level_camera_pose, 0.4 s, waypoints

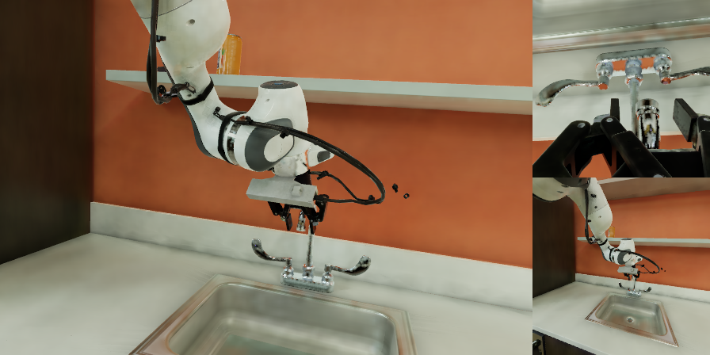R 98 227 793, 24 88 41, -91 5 42, 50. Camera 402, 1 15 99, 100 -7 0
R524557448524588541409505542050

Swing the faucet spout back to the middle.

R518544436523588541410504543084
